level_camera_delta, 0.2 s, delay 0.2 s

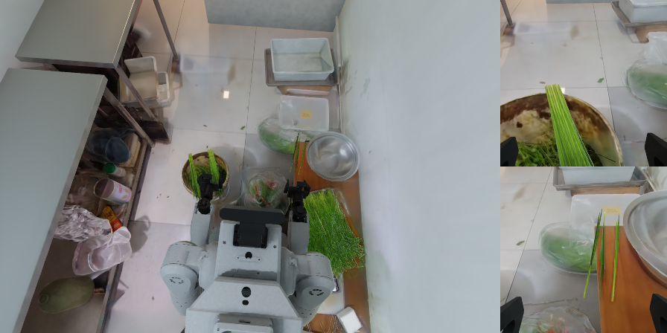R 275 1273 365, 7 38 92, 100 1 -8, 89. L -197 1270 406, 10 35 93, 99 0 -11, 89. Camera 1490, 1 94 34, 100 -1 0

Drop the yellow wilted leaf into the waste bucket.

R519510475490493501443 L503519496490493500481
